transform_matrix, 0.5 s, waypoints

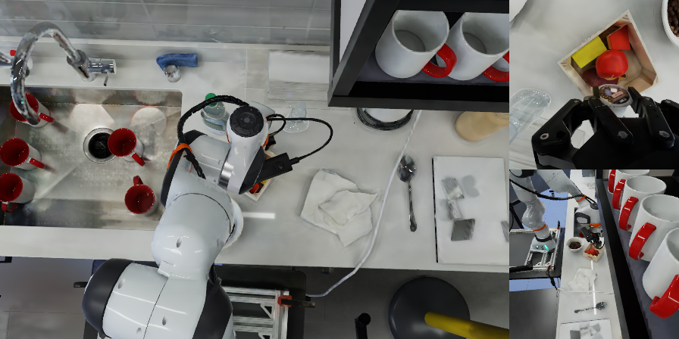R 434 -117 108, 1 0 -100, -41 91 -1, 44. Camera 158 -155 1413, 18 2 -98, 8 -100 0
matrix: -0.911 -0.412 0.012 0.434 -0.412 0.911 0.000 -0.117 -0.011 -0.005 -1.000 0.108; gripper: 0.044

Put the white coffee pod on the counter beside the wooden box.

matrix: -0.912 -0.411 -0.001 0.289 -0.411 0.912 -0.003 -0.202 0.002 -0.003 -1.000 0.097; gripper: 0.004
